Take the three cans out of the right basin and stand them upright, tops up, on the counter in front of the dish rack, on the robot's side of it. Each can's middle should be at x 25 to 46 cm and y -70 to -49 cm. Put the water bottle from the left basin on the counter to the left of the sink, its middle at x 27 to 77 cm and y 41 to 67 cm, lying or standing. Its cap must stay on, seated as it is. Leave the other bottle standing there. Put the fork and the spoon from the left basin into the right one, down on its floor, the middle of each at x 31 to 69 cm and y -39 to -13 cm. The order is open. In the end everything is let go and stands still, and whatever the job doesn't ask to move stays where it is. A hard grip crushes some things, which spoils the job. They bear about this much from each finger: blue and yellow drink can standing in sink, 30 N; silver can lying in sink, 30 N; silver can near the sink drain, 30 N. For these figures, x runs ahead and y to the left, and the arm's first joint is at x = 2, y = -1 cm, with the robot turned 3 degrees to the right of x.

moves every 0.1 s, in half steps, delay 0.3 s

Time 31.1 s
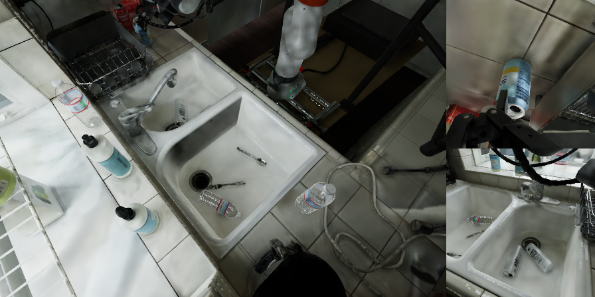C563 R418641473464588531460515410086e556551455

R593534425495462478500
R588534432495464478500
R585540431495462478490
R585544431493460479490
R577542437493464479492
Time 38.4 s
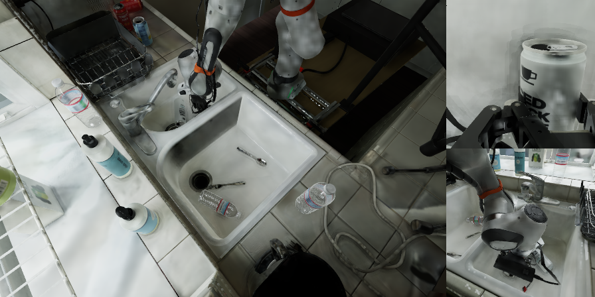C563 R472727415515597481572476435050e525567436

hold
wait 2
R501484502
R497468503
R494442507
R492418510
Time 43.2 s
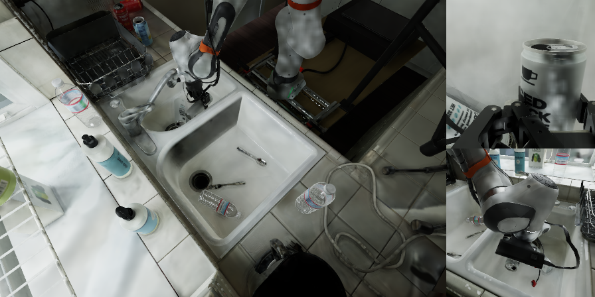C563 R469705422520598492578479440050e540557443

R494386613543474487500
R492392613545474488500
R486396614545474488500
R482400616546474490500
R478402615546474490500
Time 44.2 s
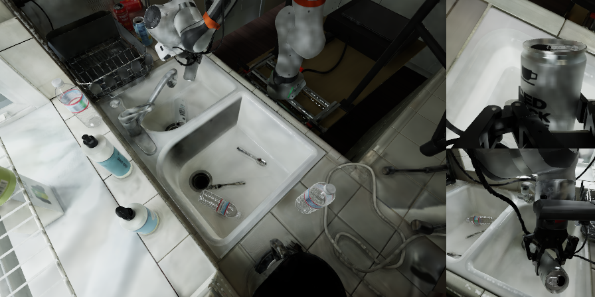C563 R459668465521580556595497469050e547554448

R475442581533480491500
R473448580533480491500
R469450582534480493500
R473456576532484492500
R472458579534484493500
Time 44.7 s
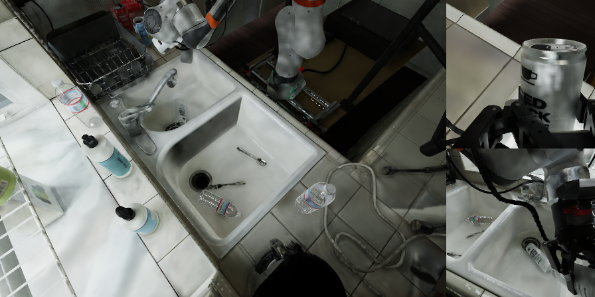C563 R452657481512565576599501484050e547554448

R467458583536482492500
R471464572532484494500
R468468576533484496500
R464470580536482497500
R473478567530486499500
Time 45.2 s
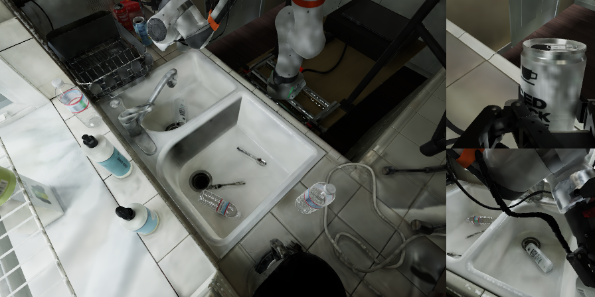C563 R445650493502547588600502497050e544555448

R469484571533484500500
R461488575537482503500
R473494561528486505500
R470506564529484507500
R465510564531480506500
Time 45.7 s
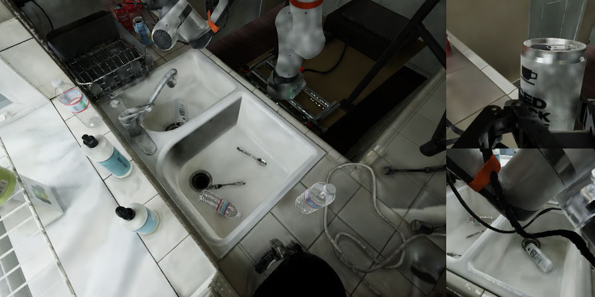C563 R437645504492528596600500508050e540557447

R470510555524484505500
R479526547520488504500
R485536535512492503500
R487538530511492504500
R491532524508494503500
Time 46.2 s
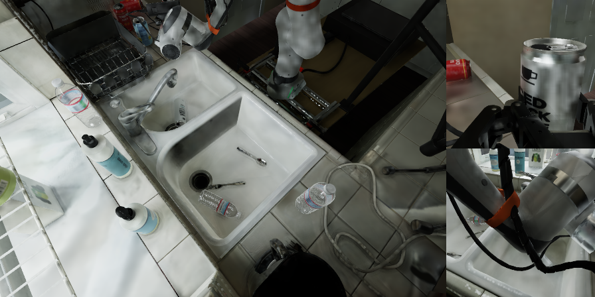C563 R431646513481510598598500519050e533560446

R495526522503496503500
R497522519
R498518516
R498516516
R497516517
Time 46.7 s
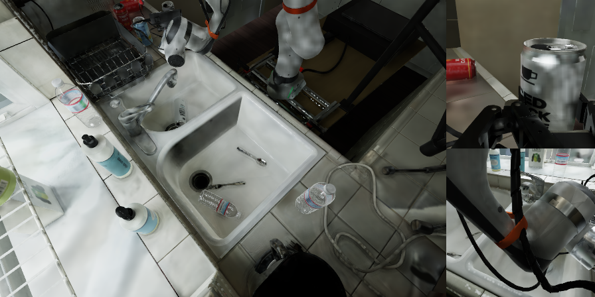C563 R429652515478505597597498523050e528563444

R497516517
R497514517
R498512516
R499508518
R498504516
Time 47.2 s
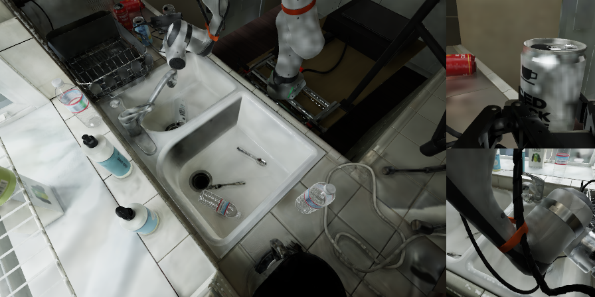C563 R429656515477505597597498523050e526565443

R499504518
R498504516
R498504516499502503526
R500504515499502503526
R500502515499500503523
R500500511499500503514
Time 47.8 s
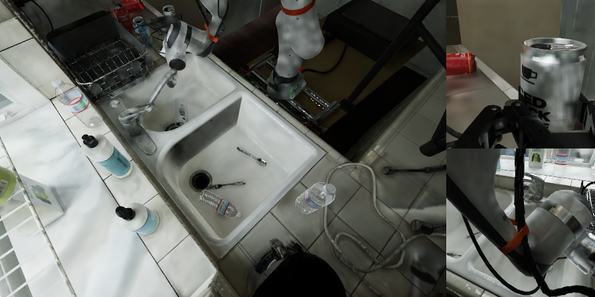C563 R429656515477505597597499523052e525565443

R500498504499500503506
hold
R499496498
hold
hold
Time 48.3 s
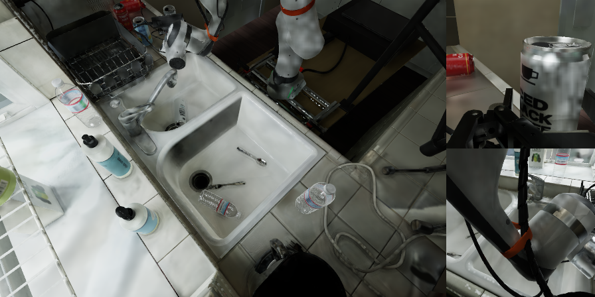C563 R429657517478505597598501522076e525565443

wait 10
R508488470
R514476443
R518476439
R539462432499494498500
R556450431498488496500
R571458435490480498500
R579466438482470499500
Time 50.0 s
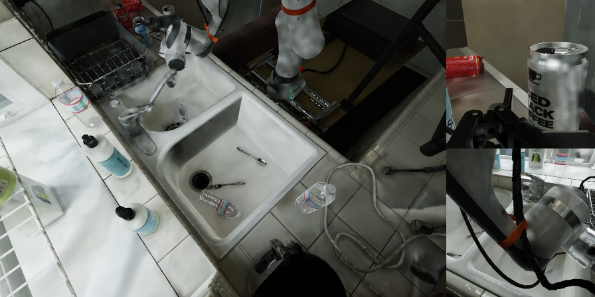C563 R427654509474505596597503526076e529563443

R579494436472470502500
R577520432464472503500
R563526441466480502500
R553536437468484501500
R545544434466488502500
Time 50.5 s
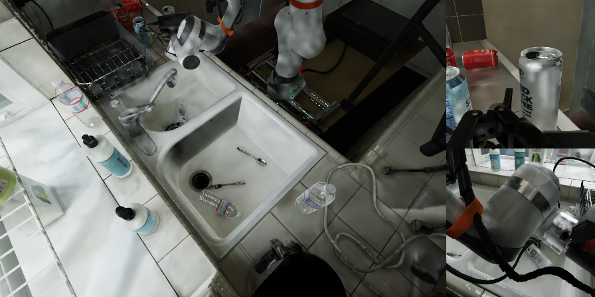C563 R437651496459518589591509541076e545555448

R540550434469492503500
R541556431466494502500
R542560428465498500500
R542562428465500500500
R540562427464502499500
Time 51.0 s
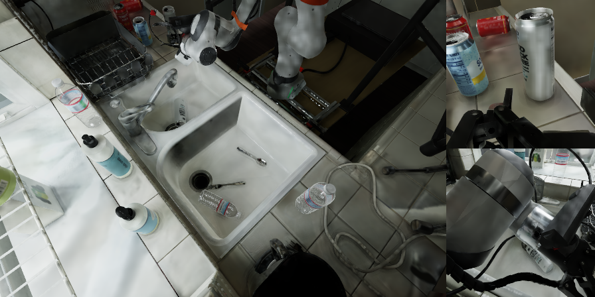C563 R441658485450533580587518546076e555552453

R537564426464502499500
R537566426464504499500
R530548449473504499500
R530548449475504498500
R530554445473506499500
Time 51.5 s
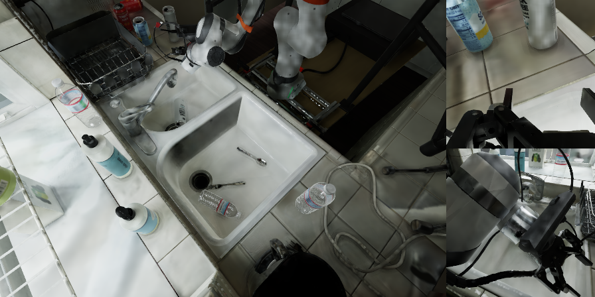C563 R446670471448550569585528543076e557551453

R531564433468506497500
R527552448477506497500
R524556447477506497500
R525564443474506496500
R526574431470506496500
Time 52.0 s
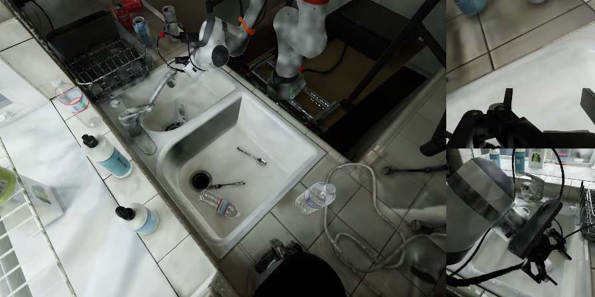C563 R449678460448562559585536538076e556551453

R523560448478506495500
R520562447478508495500
R519566441474508496500
R517572431470508496500
R511558447479506496500
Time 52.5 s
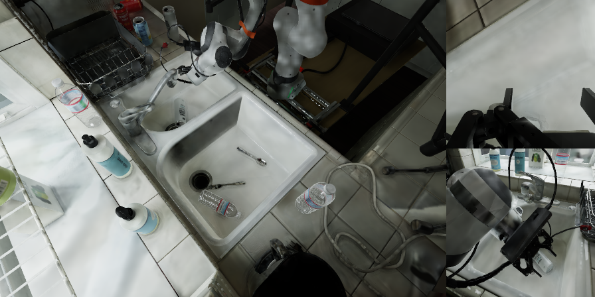C563 R452687449448571548586541532076e553552450

R501558445480506496500
R493560435479506496500
R488564429477504497500
R486556440481504497500
R475550450487504499500
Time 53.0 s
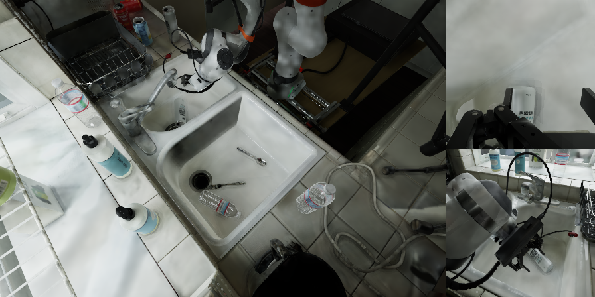C563 R455696438451579536587544522076e549554447

R468542458491502500500
R463536462494502501500
R465532466
R469530470497500499500
R473528475
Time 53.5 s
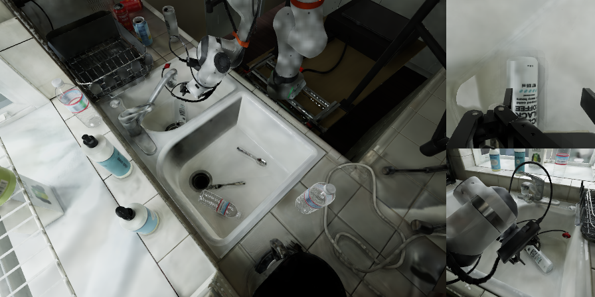C563 R453702429452583528588545516076e542556443

R477526478497502499500
R480526480
R482524480497504499500
R482524480
R486522484
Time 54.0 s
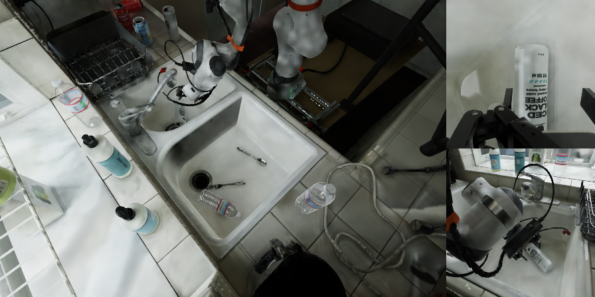C563 R449704425451584526587546516076e538558440

R491520489
R494520492
R497518493
R497518493
R497516493
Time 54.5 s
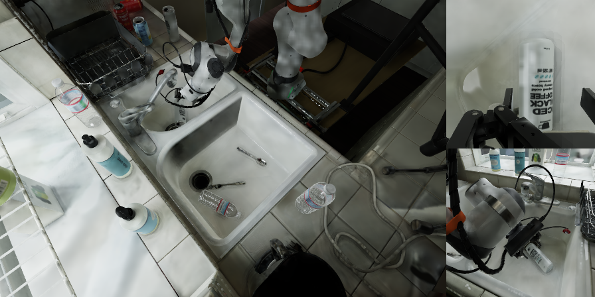C563 R447705423451584525587546516076e536560439

R496516495
R497512497
R497506499
R498500501
R499496503
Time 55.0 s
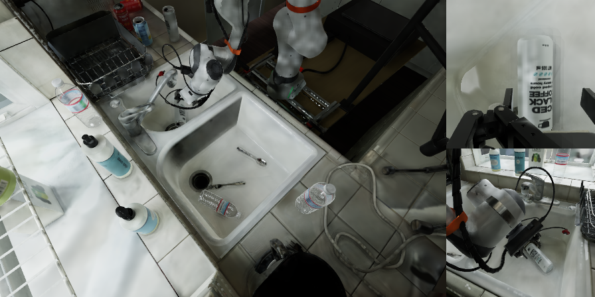C563 R447707422452584525588546514076e535560438

R500496504
R500496504
R502496504
R502496504
R502496504
R502496504
R502496504
R502496504
R502496504
R502496504
R502496504
R501496502
R503498501
R503498503
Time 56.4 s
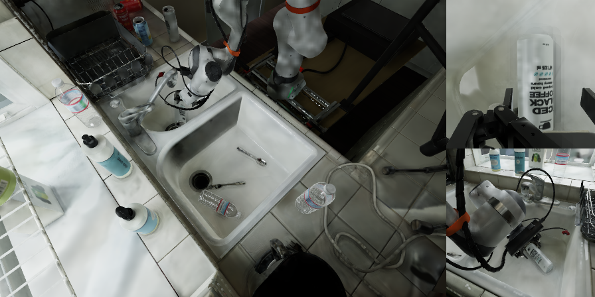C563 R447707422452584526588546514076e534561437

R503500503
R505500502
R503500501
hold
hold
hold
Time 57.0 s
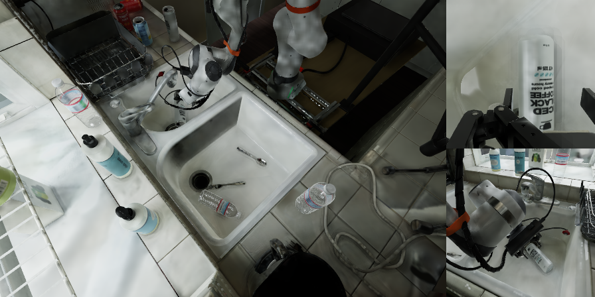C563 R447707422452584526588546514076e533562437

R484526498496496495500
R468552497492494493500
R458568495490492492500
R447588495490492493500
R441600496493492494500
R445594494494496496500
R452586491495498498500
R459568488495498498500
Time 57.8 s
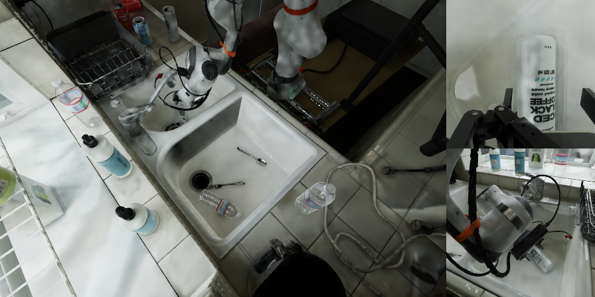C563 R443714424454586523589544515076e528565436

R466554487493498499500
R473542488493498499500
R478534490494498501500
R482528490496498500500
R484524490496498500500
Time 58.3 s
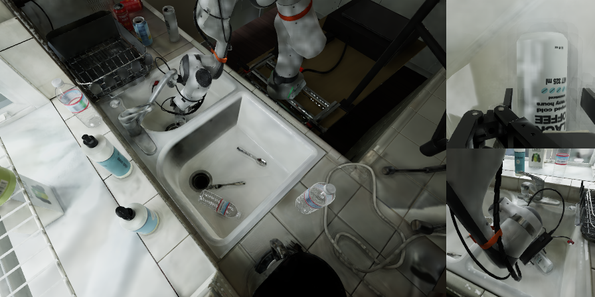C563 R438723425455586523589543515076e520572433

R486522489495498498500
R486522489495498498500
R488522488495498498474
R490520492496498500474
R492516497497500499477
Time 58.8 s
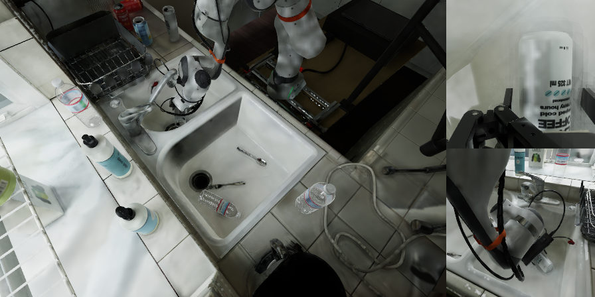C563 R437724424455587522589543515074e518574432

R496508500498500501486
R496502502498500501495
hold
hold
R504498500
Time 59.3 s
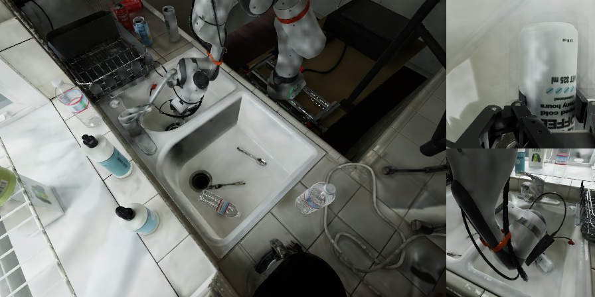C563 R436727423455587520589543514050e516576431

R504498500
R504498500
R504498498
hold
R510476498
R516456497
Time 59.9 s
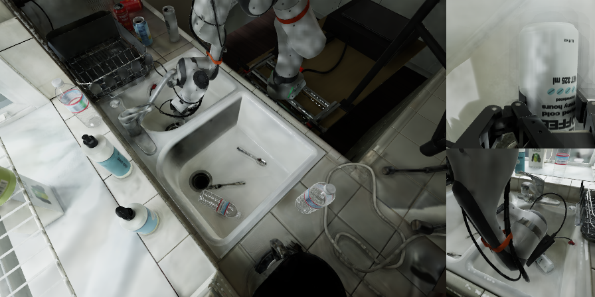C563 R436726423455587520589543514050e518575432

R543430498
R566406501
R599394506
R622390513
R600414518506500499500
R571438521508500499500
R540462521508502499500
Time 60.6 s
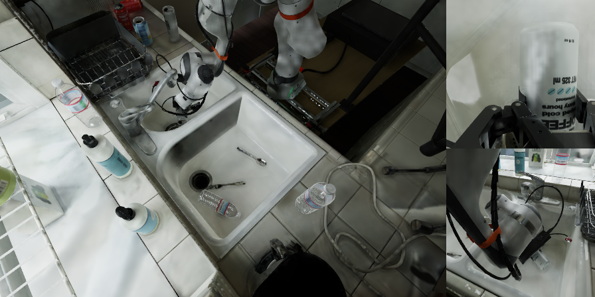C563 R446715421455587517589544514050e526567435

R522476519508502499500
R512484517506500499500
R509486516506500499500
R508486512
R505488506
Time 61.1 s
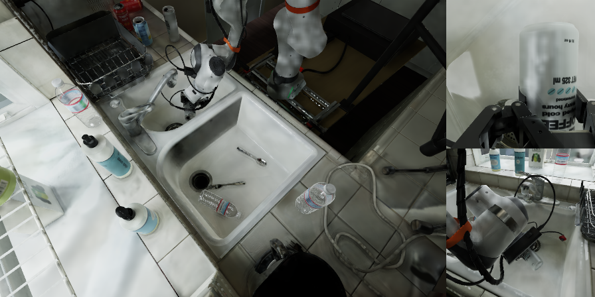C563 R452710422455588518589543513050e534561439

R503492503
R500496500
hold
hold
hold
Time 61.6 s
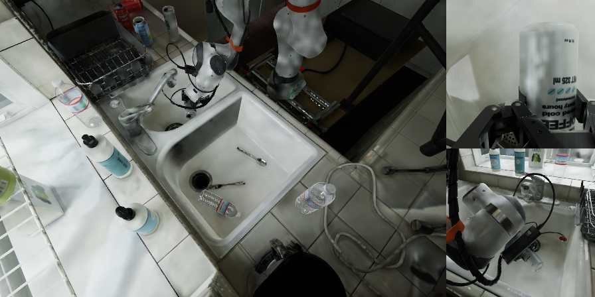C563 R453708423455587520589543514050e536560440

hold
hold
hold
hold
hold
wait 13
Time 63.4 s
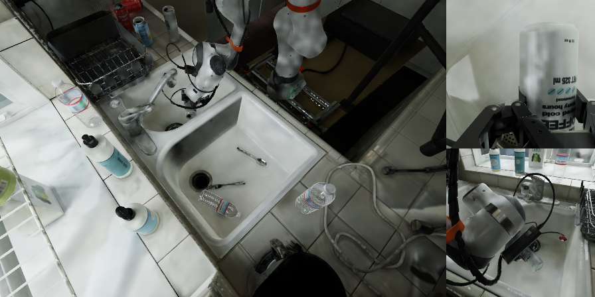C563 R453709423455587520589543515050e536559440

R510464517499510512500
R517428534495520522500
R520396550493528534500
R527374560490532540500
R529370564487534543500
R527376565485534544500
R520388563483534545500
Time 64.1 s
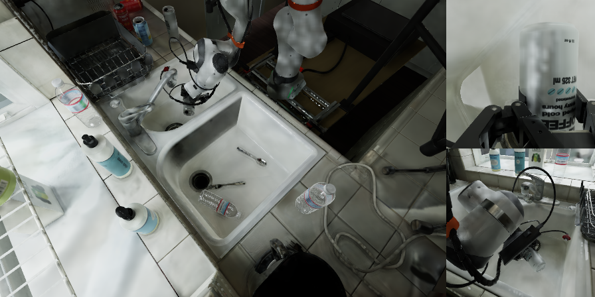C563 R452698429447581524584555501050e544556445

R513398562482534543500
R505410559481534541500
R499416560480534542500
R492424561480534542500
R488430560479534540500
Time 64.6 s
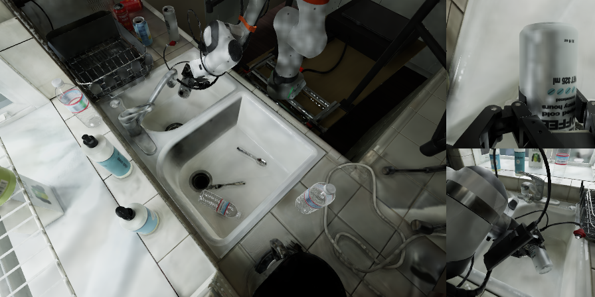C563 R451681439434569530565572478050e559551454

R483436560479534540500
R481440559477534541500
R478446558477532541500
R474450558476532539500
R468452556476532539500
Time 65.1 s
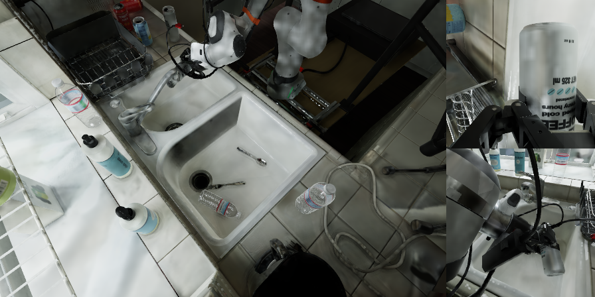C563 R446669449427557538539580455050e566550459

R463454554476532539500
R458456552475530542500
R453462552475530542500
R451470553476530539500
R451474553476530539500
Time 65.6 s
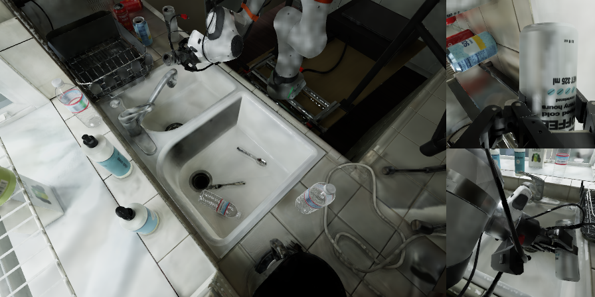C563 R441663457425547546512578439050e566550459

R451478551476530539500
R451478551478530539500
R451480553477530537500
R451480553477530537500
R454482554475530538500
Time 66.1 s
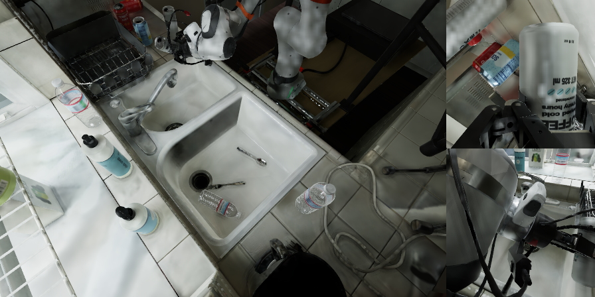C563 R434657467425537555480566428050e562550458

R459484554475532538500
R461486555475532538500
R464488556475534538500
R466490555475534538500
R466492555475534538500
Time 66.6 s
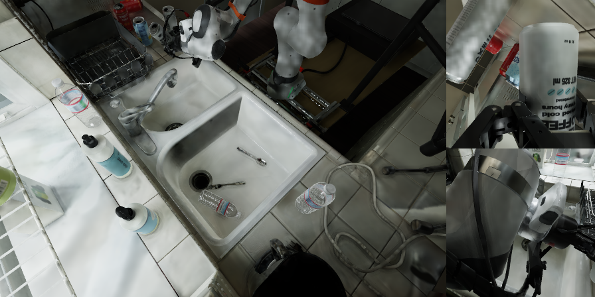C563 R426653475429530564453546425050e555551454

R467494554474534536500
R467496554474534536500
R469504553474534536500
R469512553477534537500
R477530541482526528500
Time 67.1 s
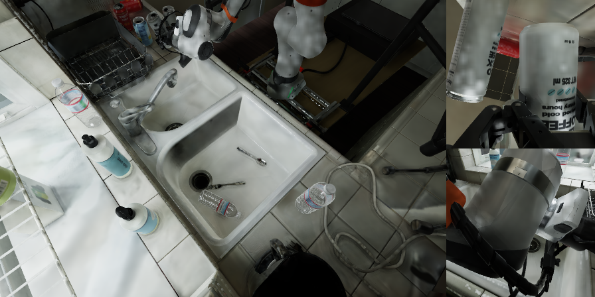C563 R421651484437526573430521432050e548553451

R483540530489518520500
R489542520494512511500
R492534517497508508500
R495526513498506505500
R497520512500504504500
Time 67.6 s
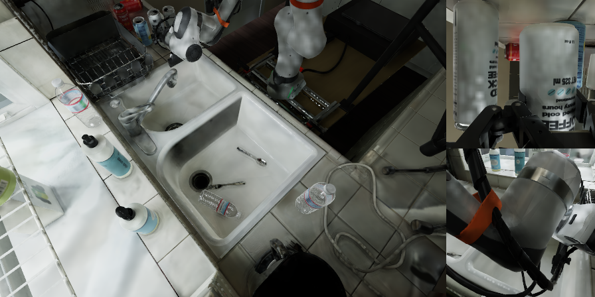C563 R417656490444526579419502441050e540557447

R499518512
R499514512
R498512510
R498512510
R498510510
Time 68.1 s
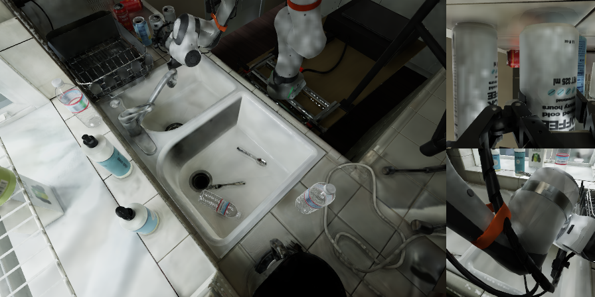C563 R417661491445526579418500443050e536558445

R498510510
R497506508
R497502508
R497500508
R499498507
